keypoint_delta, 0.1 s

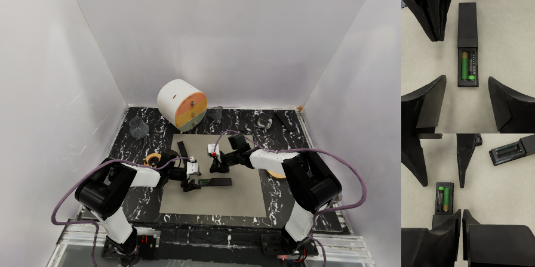R 28 751 379, -87 50 -2, -2 1 100, 4. L -29 780 339, 91 41 2, 2 1 -100, 60. Camera 817, -2 78 62, 100 3 0

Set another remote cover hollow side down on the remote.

R503490500499500504499499495 L498495500500500504500500495
